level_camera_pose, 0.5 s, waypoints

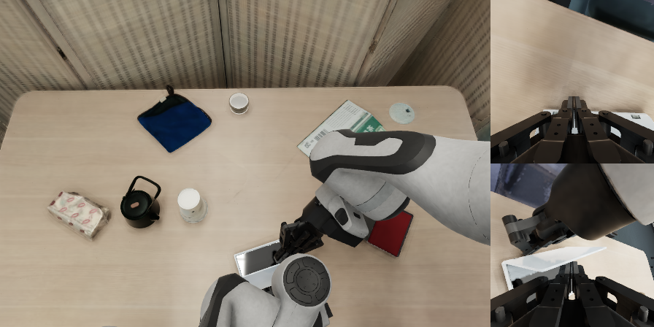R 70 773 135, -62 58 -54, -72 -69 9, 1. L 84 849 78, 1 100 7, -93 3 -35, 1. Camera 880, -2 91 42, 100 2 0
R518693284438558446428431509001 L521712270501600507407503465001

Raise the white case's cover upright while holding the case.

R519692280439558446428431509000 L523711264501600507406503465000
